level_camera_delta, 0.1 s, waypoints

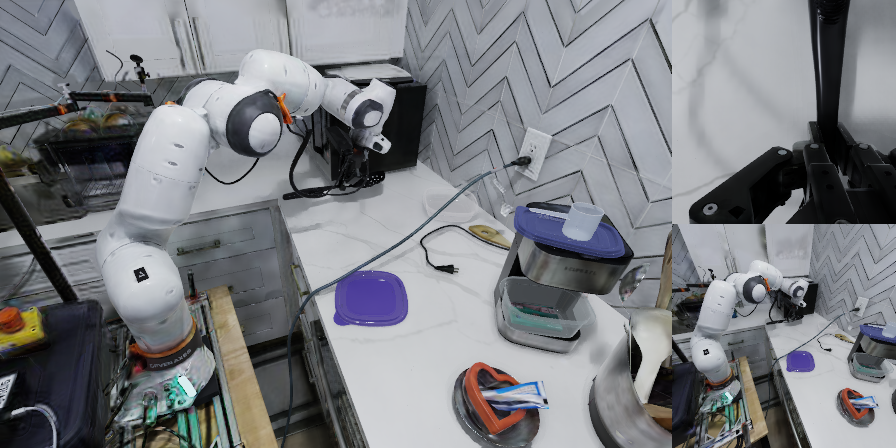R 10 528 976, -36 93 1, -34 -14 93, 14. Camera 602, -1 57 82, 100 2 0

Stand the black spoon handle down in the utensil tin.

R520480450503505490486
